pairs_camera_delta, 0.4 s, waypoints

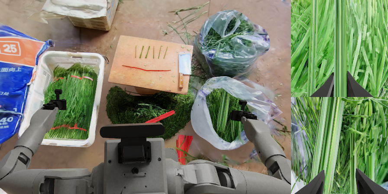R 605 116 1445, -1 -9 100, 99 13 3, 44. L -573 38 1497, 3 -17 98, 100 6 -2, 17. Camera 1367, 0 -33 -94

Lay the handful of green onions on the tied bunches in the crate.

R: position x=+18 y=+7 z=+18 rotation rx=+0.2 ry=+2.1 rz=-0.4 grip=+1 | L: position x=-9 y=+2 z=+23 rotation rx=+0.7 ry=+0.2 rz=+0.1 grip=-5
